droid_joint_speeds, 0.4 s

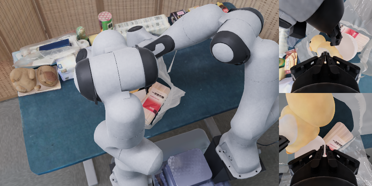R joints 24 22 15 -121 8 123 -5, 354 87 82, -40 -4 -92, -10 -99 9, 7. L joints -47 0 46 -152 -60 144 105, 424 176 112, 12 -51 -85, -98 9 -18, 1. Camera -339 299 1254, 50 -13 -86, -26 -97 0

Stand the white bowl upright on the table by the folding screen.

[-0.02, -0.48, 0.07, -0.32, 0.11, -0.02, -0.09, 1.00, 0.00, 0.00, 0.00, 0.00, 0.00, 0.00, 0.00, 1.00]
